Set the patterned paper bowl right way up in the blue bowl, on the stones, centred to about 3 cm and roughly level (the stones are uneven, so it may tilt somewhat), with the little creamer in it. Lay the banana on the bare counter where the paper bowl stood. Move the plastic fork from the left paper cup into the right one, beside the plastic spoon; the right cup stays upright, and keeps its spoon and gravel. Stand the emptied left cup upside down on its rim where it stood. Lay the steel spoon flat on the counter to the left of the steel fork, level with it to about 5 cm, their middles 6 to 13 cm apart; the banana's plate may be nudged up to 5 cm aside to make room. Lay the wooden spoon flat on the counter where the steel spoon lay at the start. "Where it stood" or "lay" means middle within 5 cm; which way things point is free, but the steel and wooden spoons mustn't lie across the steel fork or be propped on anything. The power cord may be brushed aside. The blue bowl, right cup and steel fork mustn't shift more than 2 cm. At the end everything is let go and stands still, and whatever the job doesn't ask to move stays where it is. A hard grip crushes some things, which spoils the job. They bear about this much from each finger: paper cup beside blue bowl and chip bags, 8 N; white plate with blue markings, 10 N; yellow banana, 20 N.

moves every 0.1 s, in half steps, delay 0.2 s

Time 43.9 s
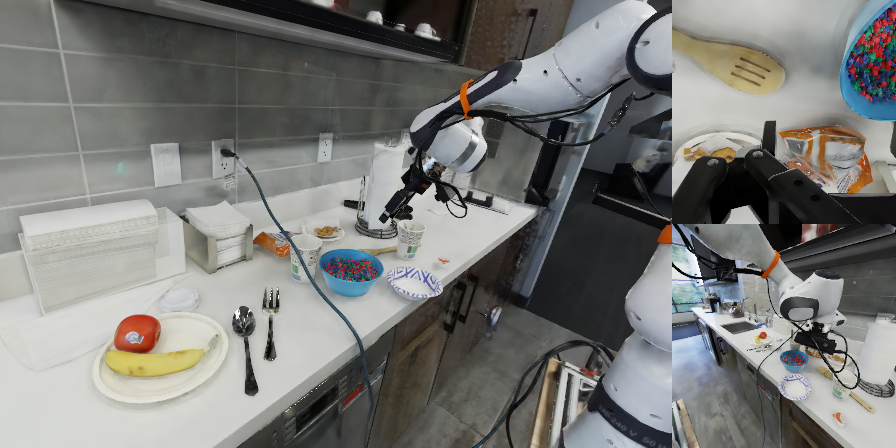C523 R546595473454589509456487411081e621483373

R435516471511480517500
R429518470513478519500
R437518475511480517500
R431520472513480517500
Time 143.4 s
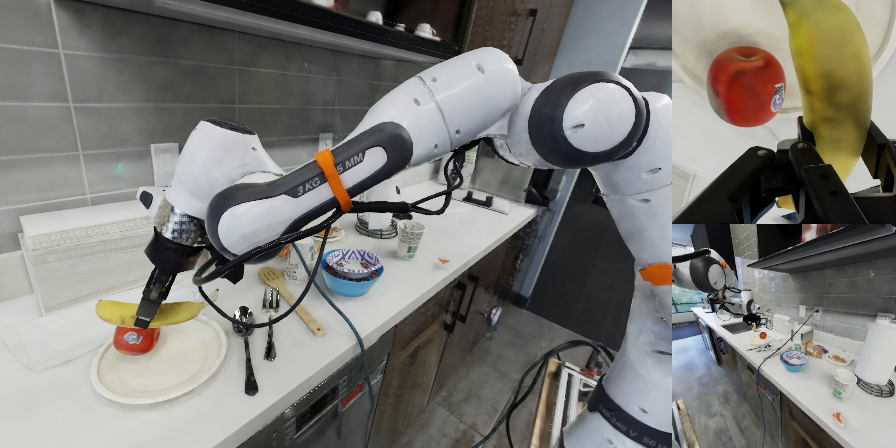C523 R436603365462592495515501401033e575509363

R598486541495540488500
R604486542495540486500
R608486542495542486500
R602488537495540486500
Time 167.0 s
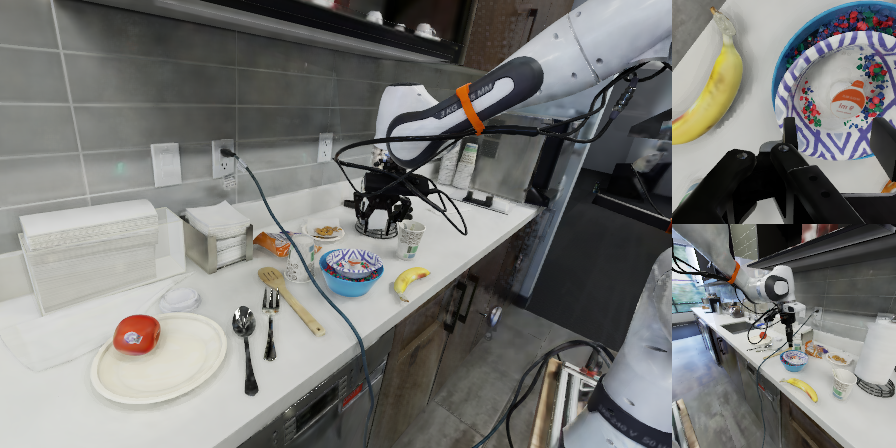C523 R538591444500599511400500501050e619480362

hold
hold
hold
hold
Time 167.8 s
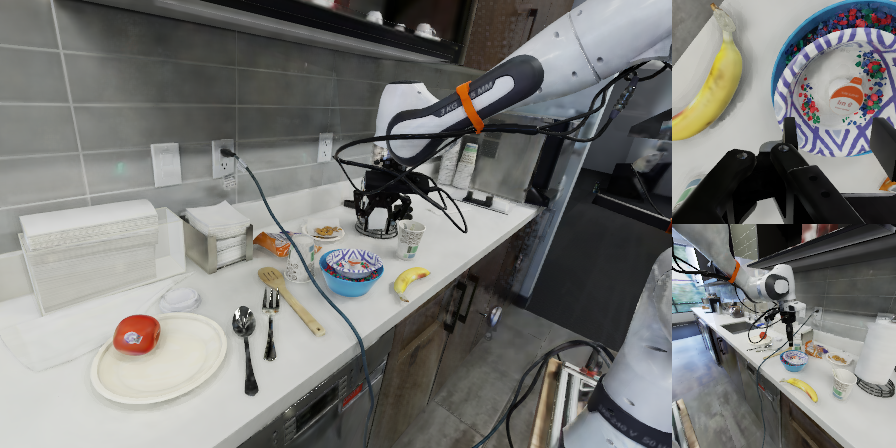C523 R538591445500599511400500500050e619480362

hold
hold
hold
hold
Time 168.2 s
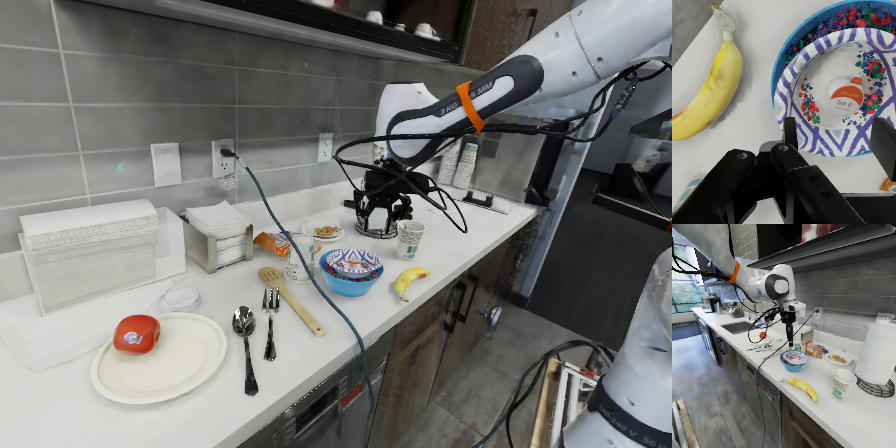C523 R538591445500599511400500500050e619480362

hold
hold
hold
hold
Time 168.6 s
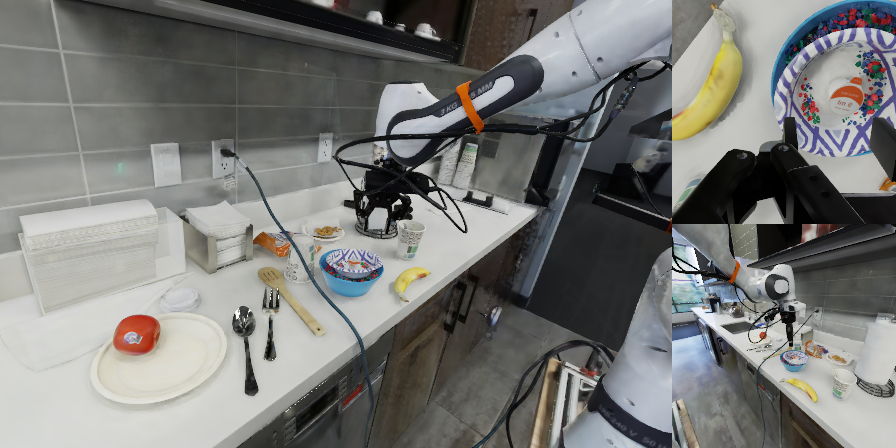C523 R538591445500599511400500500050e619480362

done
